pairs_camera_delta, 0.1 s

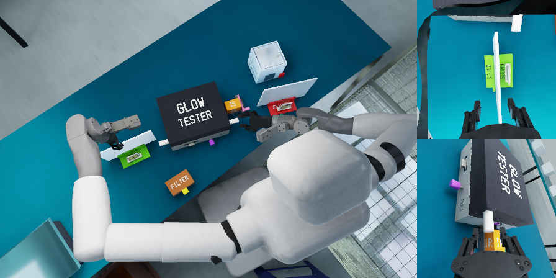R 141 -77 1206, -87 -6 48, -21 -84 -49, 38. L -346 -1 1079, 7 8 99, 43 90 -11, 49. Camera 1263, 1 -27 -96

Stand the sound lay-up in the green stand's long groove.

R: position x=+1 y=+0 z=+0 rotation rx=+0.0 ry=+0.0 rz=+0.0 grip=+1 | L: position x=+1 y=-1 z=-2 rotation rx=+0.4 ry=+0.0 rz=+0.0 grip=+1
